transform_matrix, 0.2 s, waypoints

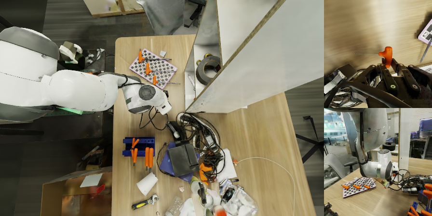R 613 -62 69, 27 9 -96, 19 97 14, 19. Camera 578 -281 947, 0 21 -98, 100 -2 0
matrix: -0.944 0.192 0.269 0.613 0.222 0.971 0.087 -0.062 -0.244 0.141 -0.959 0.069; gripper: 0.019

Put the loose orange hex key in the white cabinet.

matrix: -0.870 0.090 0.485 0.681 0.124 0.991 0.039 -0.011 -0.477 0.094 -0.874 0.084; gripper: 0.000
